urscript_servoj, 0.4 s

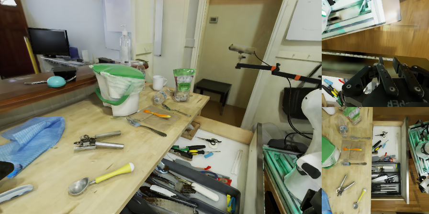R joints 54 -21 4 -167 -5 138 75, 171 248 -9, -1 -15 -99, 24 96 -14, 29. Camera 470 524 410, 20 -87 -45, -97 -25 5
servoj([0.9423, -0.3593, 0.0734, -2.9104, -0.0844, 2.4157, 1.3128])
rq_move(171)

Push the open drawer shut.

servoj([0.8544, 0.0830, 0.0726, -2.8915, -0.3690, 2.8294, 1.5589])
rq_move(174)
